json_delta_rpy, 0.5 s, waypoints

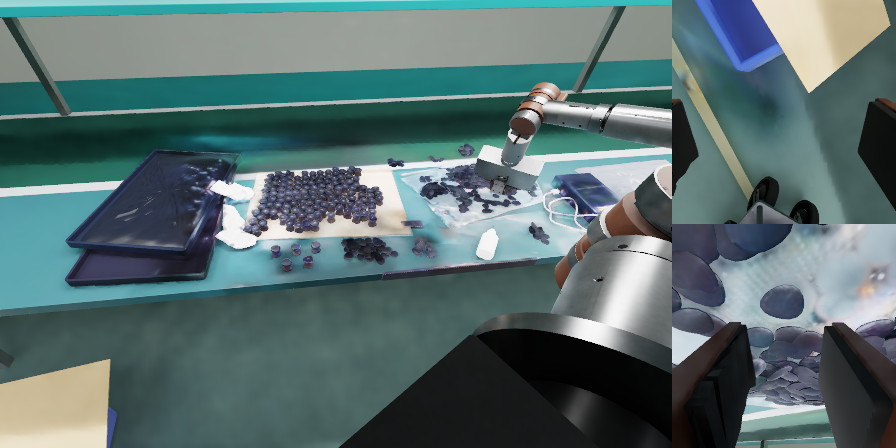R 466 -860 37, 17 -46 -87, 94 35 0, 27. L 563 459 -35, 24 2 -97, 64 -76 15, 72. Base. Head -35 43. Camera 138 -45 582, 59 -43 -68, -58 -81 0

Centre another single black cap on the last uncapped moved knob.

{"right": {"position": {"x": 0.0, "y": -0.8, "z": -7.7}, "rotation": {"roll": 0.0, "pitch": 0.1, "yaw": 0.0}}, "left": {"position": {"x": 0.2, "y": -0.1, "z": -0.2}}, "head": {"pan": 0.1, "tilt": 0.0}}
